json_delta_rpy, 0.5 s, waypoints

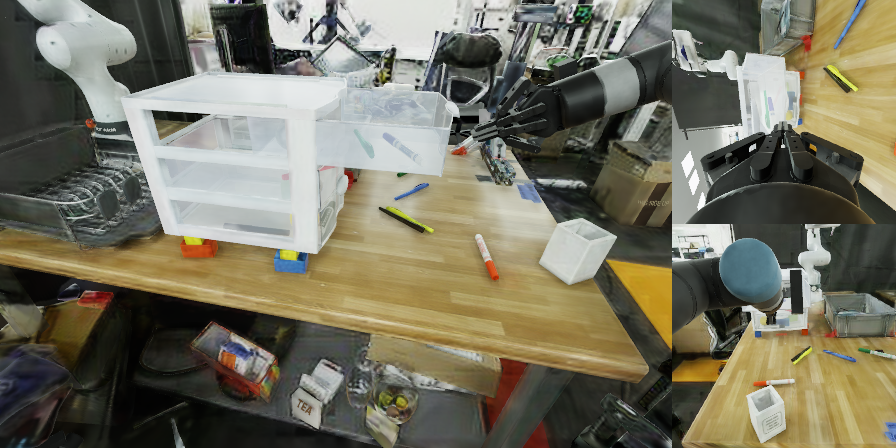R 521 84 254, 52 74 -43, -24 -36 -90, 1. Camera 126 536 423, 76 -35 -55, -41 -91 1

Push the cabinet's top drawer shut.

{"arm": {"position": {"x": 58.0, "y": 85.5, "z": -13.6}, "rotation": {"roll": 2.6, "pitch": -1.0, "yaw": -0.6}, "grip": 0.00}}
